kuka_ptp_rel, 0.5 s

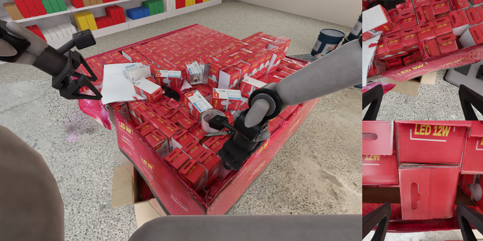R joints -100 27 -119 -102 115 31 13, 356 -95 28, 7 6 -100, 68 -74 0, 75. L joints -69 87 -62 -106 45 20 -59, 471 298 213, 25 -52 -82, -90 -43 -1, 89. Torso joints 709. Base. Camera 68 61 500, 69 1 -73, 0 -100 -1

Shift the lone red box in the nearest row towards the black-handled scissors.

R: PTP_REL {A1 1.49, A2 -0.93, A3 -0.33, A4 0.99, A5 -0.35, A6 -0.88, A7 0.37}
R: GRIP(70.0)
